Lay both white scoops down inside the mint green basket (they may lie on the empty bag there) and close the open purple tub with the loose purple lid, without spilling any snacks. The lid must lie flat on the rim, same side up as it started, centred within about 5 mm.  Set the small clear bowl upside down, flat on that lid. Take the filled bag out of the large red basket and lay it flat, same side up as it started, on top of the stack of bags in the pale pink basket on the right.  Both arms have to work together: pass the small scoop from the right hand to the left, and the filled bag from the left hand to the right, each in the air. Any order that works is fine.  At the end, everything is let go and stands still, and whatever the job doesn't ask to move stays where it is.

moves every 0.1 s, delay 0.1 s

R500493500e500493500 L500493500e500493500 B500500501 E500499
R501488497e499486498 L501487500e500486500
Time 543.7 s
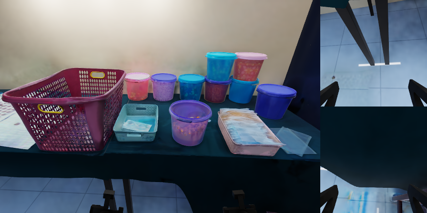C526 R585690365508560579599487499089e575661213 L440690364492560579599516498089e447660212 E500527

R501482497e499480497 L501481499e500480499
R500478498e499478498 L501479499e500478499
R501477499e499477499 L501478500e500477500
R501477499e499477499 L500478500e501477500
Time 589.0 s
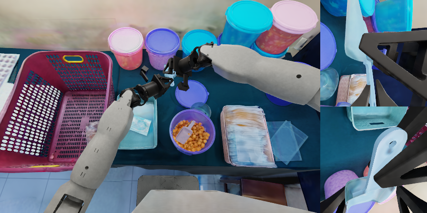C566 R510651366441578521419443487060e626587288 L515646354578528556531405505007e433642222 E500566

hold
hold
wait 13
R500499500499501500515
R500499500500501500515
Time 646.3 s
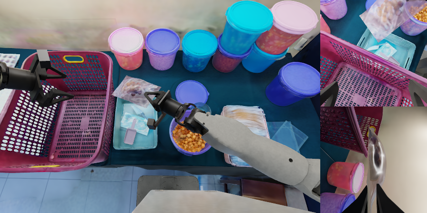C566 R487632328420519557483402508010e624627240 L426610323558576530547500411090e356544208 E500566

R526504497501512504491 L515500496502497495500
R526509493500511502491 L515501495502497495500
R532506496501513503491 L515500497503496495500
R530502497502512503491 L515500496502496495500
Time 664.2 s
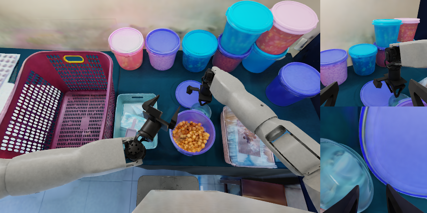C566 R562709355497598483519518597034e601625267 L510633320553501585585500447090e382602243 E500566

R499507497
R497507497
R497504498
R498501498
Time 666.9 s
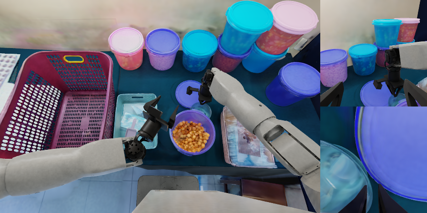C566 R562712356497599483519517597012e600625268 L510633320553501585585500447077e382602243 E500566

R501499500500500500494
R501499501500500500495
R501500501500500499495
R501500501500500499495
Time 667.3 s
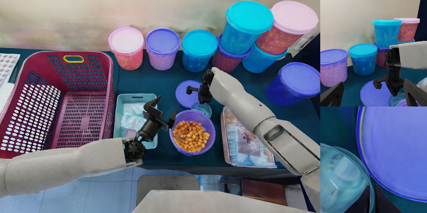C566 R562711355496598482520518596007e600625268 L510633320553501585585500447077e382602243 E500566

R501499501501500499504
R503485503
R504471505
R505462506500501504500
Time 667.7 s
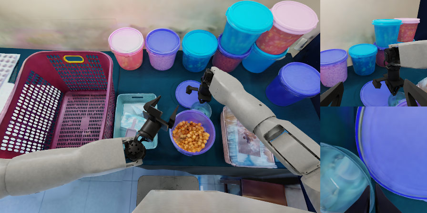C566 R562709356497599483519517597007e601624268 L510633320553501585585500447077e382602243 E500566

R507460507501502507500
R506463508502502507500 Le501503493
R505466505502501507500 Le501504492
R503465503502502510500 L500502498
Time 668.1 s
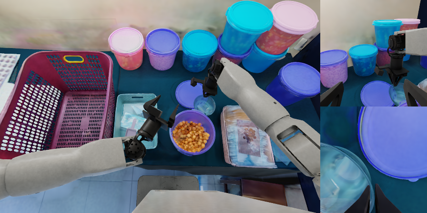C566 R564695360489599488520514597007e608622267 L510632321553500585585501447077e382602243 E500566

R502461504503502512500e524490495 L501502498
R502476500501500507500e519491498 L500497501
R507475503501501505500 L500497501
R505468505502502509500
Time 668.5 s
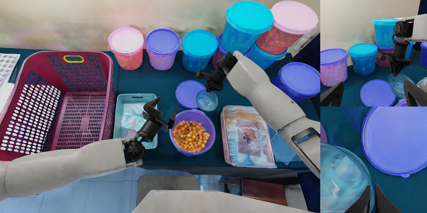C566 R565684361477597491521513597007e615620265 L510633320553501585585500447077e382603241 E500566

R501459506503502512500 Le502504493
R502473503502500507500 Le502504492
R502475500502501508500e515493495
R496468499503501513500e515495492
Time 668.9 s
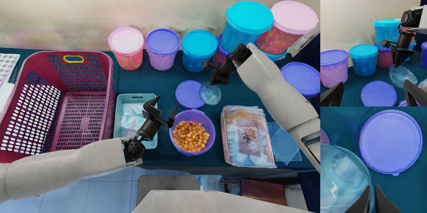C566 R566671365466594498522510597007e619619263 L510633320553501585585500447077e382604240 E500566

R497468500503501512500 L500497502
R497471499504502513500 L500497502
R488472494505503516500 L500498501
R481476486505502519500
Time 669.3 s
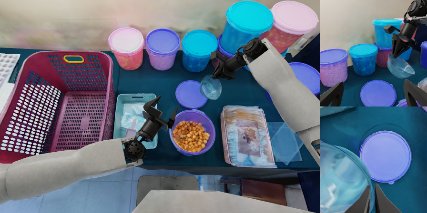C566 R565658367449586506524507597007e623619259 L510633320553501585585500447077e382604239 E500566

R478483483505501519500 Le501503493
R475487482505501519500 Le502504493
R473487482505502519500 L500501498
R473485482505502519500 L501501498
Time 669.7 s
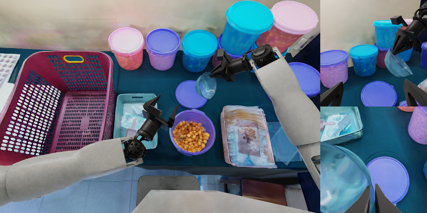C566 R558651363430569517527504596007e620625249 L510633320553501585585500447077e382605238 E500566

R473485483505501519500 L500497502
R473485483506501519500 L499497502
R473484484506502519500 L500498501
R473483483505502520500
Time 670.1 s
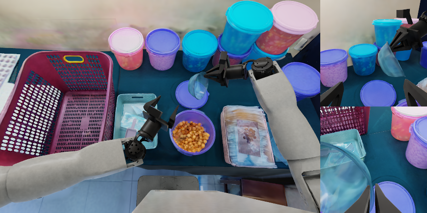C566 R549644359416547526530501595007e613633239 L510633320553501585585500447077e382605238 E500566

R473484483506502520500
R476484485506501518500
R479487486504501515500e480509481 Le501502494
R484488489503501512500 Le501503494
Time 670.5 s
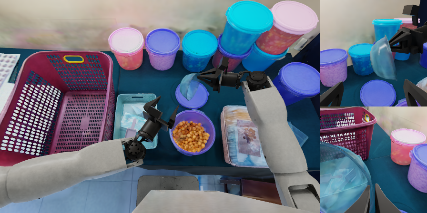C566 R540639354408523533534501594006e603639229 L510633320553501585585500447077e382605237 E500566

R490491492502500507500 L500501498
R493490495503500506500
R493489496503500507500 L499497501
R493489495502500507500 L499497502
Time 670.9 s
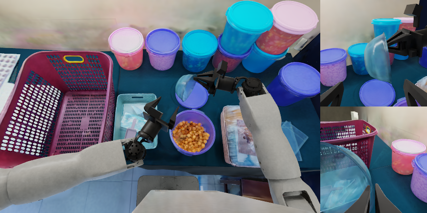C566 R537637352407513535536501593006e599641225 L511633320554501584584500446077e383606236 E500566

R491492494502499507500
R491493494502499506500
R492492494502500506500
R494492495502500506500
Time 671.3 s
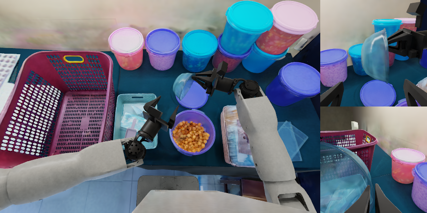C566 R534634351407504536536500593006e595643223 L510633320553501585585500447077e383606236 E500566

R496494496501499504500
R497496497 Le501501496
R499496498 Le501501496
R499496498
